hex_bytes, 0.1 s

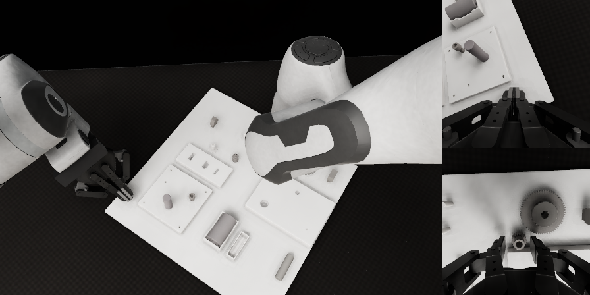R 131 735 390, 0 100 0, 81 0 -59, 35. L -194 741 321, 47 84 -27, -77 24 -59, 1. Camera 771, 0 87 50, 100 0 0

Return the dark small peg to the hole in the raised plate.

8037FD80080080080096B800800800800800800FFF
